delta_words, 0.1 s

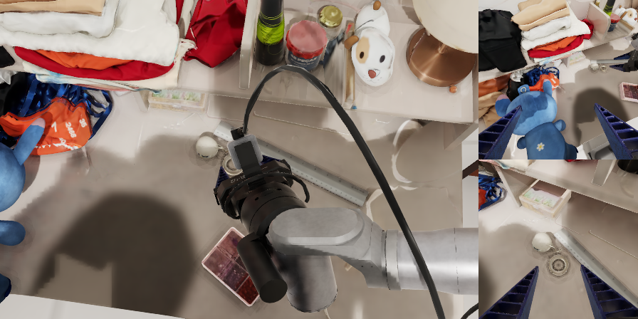R 1 807 274, -31 64 71, 92 0 40, 61. L -401 539 153, 40 58 71, 87 -2 -48, 103. Camera 882, 0 94 33, 100 0 0

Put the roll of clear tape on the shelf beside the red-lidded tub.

R left 5 down 26 away 9 tipaway 0 open 1
